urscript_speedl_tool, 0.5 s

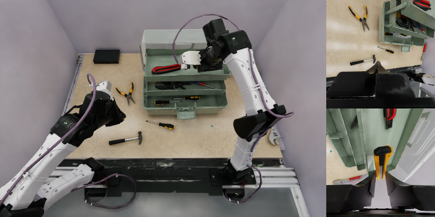R 207 571 531, -10 88 47, -14 -48 87, 29. L -163 644 319, 25 69 68, 92 -39 6, 0. Camera 864, 0 88 48, 100 0 0

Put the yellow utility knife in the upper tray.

speedl(in_tool([-0.001, 0.014, 0.089, 0.00, 0.00, 0.00]), a=5) # right
rq_move(255) # right
speedl(in_tool([0.000, 0.000, 0.000, 0.00, 0.00, 0.00]), a=5) # left
rq_move(255) # left
